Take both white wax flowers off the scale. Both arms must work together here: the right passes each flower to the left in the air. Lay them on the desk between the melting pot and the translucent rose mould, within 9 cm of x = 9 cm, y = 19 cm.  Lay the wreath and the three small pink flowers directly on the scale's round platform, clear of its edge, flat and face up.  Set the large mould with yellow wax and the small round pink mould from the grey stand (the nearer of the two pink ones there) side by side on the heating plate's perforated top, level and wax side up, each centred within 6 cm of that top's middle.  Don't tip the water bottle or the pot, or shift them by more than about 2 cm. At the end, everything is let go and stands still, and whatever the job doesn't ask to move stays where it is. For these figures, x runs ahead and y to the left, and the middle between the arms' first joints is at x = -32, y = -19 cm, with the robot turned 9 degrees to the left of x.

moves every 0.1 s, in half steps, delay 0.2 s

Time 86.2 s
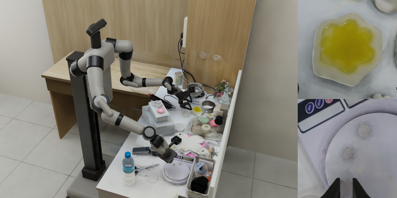C534 R532808548531590530570500429011e441725567 L577814686569572490485500401089e464772710

R500508504
R500508504
R500506504
R501504504
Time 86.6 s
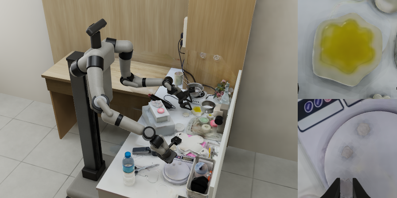C534 R531809548531590530570500429011e441725567 L577814686569572490485500401089e464772710

hold
hold
hold
hold
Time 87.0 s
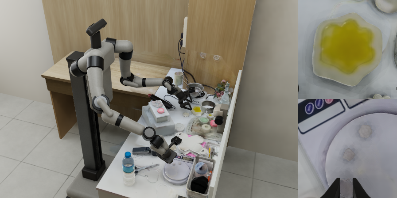C534 R532809549531590531570500429011e441726568 L577814686569572490485500401089e464772710

hold
R497510499
R499518498
R498524501
R500524504
R501524504
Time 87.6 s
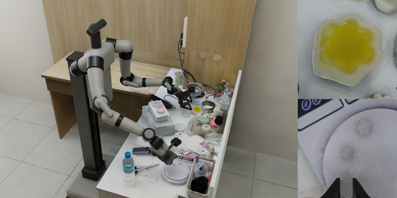C534 R531812548530590530570500428011e442727568 L577814686569572490485500401089e464772710

R503524501
R501518504
R502512506
R503508503
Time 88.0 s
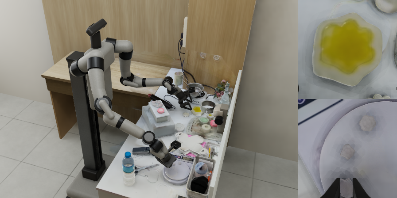C534 R531817548530590530570500428011e444729570 L577814686569572490485500401089e464772710

R502508499
R501506502500498500516
R503504503500498500516
R503488503500498500511
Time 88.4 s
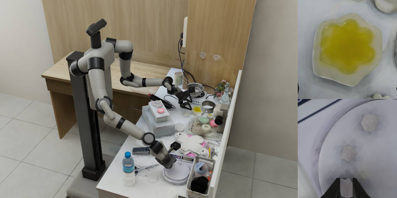C534 R531818548530590530570500429017e445730571 L577814686569572490485500401089e464772710

R501478504
R498468501500500500528
R497464492500502500527
R500462487498502501540
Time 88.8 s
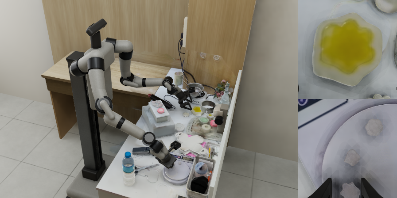C534 R531817550530590531571501429037e444729570 L577814686569572490485500401089e464772710

R501462491498502501529
R500464496500500500518
R500464494
R499474492
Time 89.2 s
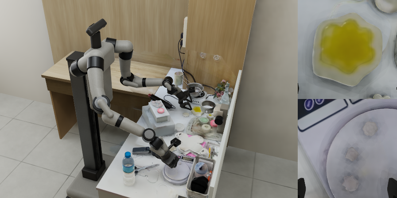C534 R531811549530590531570500429079e441727568 L577814686569572490485500401089e464772710

R498486494
R497494499
R497496499
R497496499
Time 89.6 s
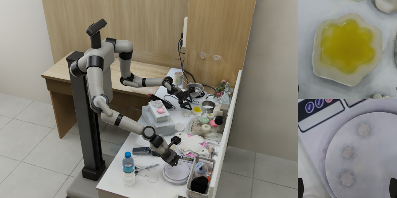C534 R531808548531590530570500429079e440725567 L577814686569572490485500401089e464772710

R497496497
R499496498
R499496498
R500496500
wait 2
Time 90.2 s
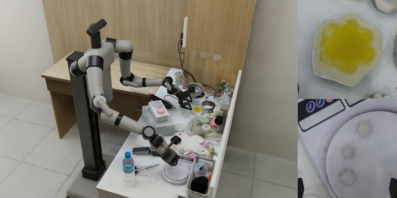C534 R531808548530590530570500429079e440724567 L577814686569572490485500401089e464772710

hold
R518492536502488499500e508498504
R551468633509456495500e528494513
R582432758517414487500e553488529
R570440707515432488500e546492526
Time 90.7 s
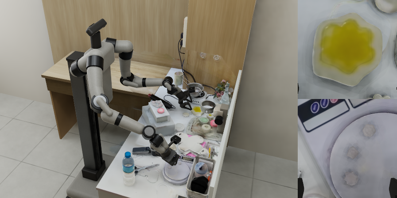C534 R532807555526590534576502436079e442724568 L577814686569572490485500401089e464772710

R544422742512416487500e555486535
R484414783504386492500e565472544
R487430733504410492500e552480538
R467416729502406489500e558476549
